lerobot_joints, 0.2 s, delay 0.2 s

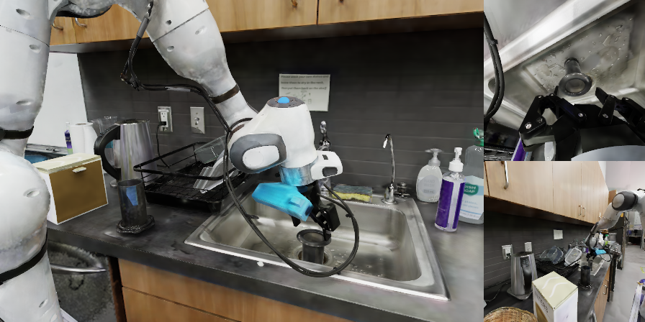R joints -9 16 -17 -135 32 167 -37, 517 -279 16, 31 -10 -95, 31 95 0, 88. Camera -128 -478 386, 82 51 -27, 52 -85 -2
{"j1.pos": -9.2, "j2.pos": 15.9, "j3.pos": -16.6, "j4.pos": -134.5, "j5.pos": 32.1, "j6.pos": 167.0, "j7.pos": -37.2, "grip.pos": 100}

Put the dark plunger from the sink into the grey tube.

{"j1.pos": -9.6, "j2.pos": 16.6, "j3.pos": -16.1, "j4.pos": -134.1, "j5.pos": 32.7, "j6.pos": 167.3, "j7.pos": -37.8, "grip.pos": 100}
